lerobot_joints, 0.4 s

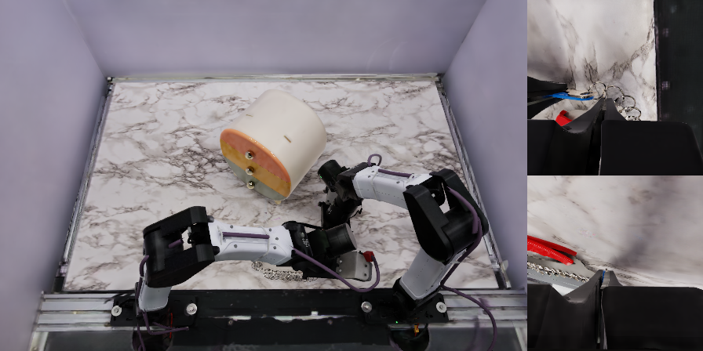R joints 29 99 51 -46 -22 36, 153 -119 18, -25 30 -92, -16 -95 -26, 3. L joints -78 110 71 -24 4 22, 96 -104 29, 4 -46 -89, -98 15 -12, 3. Camera -164 38 965, 49 0 -87, -1 -100 0
{"right_j1.pos": 29.2, "right_j2.pos": 99.0, "right_j3.pos": 50.6, "right_j4.pos": -45.7, "right_j5.pos": -22.1, "right_j6.pos": 36.1, "right_grip.pos": 4, "left_j1.pos": -77.6, "left_j2.pos": 109.8, "left_j3.pos": 70.7, "left_j4.pos": -23.8, "left_j5.pos": 3.9, "left_j6.pos": 21.6, "left_grip.pos": 3}

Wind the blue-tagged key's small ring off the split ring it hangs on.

{"right_j1.pos": 29.5, "right_j2.pos": 98.3, "right_j3.pos": 50.5, "right_j4.pos": -46.4, "right_j5.pos": -20.7, "right_j6.pos": 36.3, "right_grip.pos": 0, "left_j1.pos": -77.4, "left_j2.pos": 109.8, "left_j3.pos": 70.7, "left_j4.pos": -24.0, "left_j5.pos": 4.4, "left_j6.pos": 21.7, "left_grip.pos": 0}
